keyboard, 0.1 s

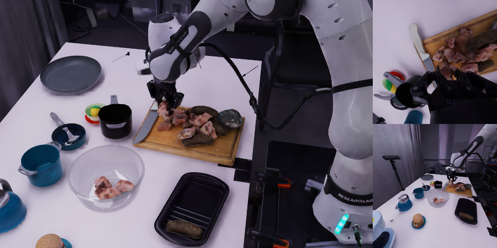R -73 881 1080, -1 100 3, 81 2 -59, 42. Camera 970, 0 66 75, 100 0 0

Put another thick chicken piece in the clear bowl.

> a5 r13 s9 x40
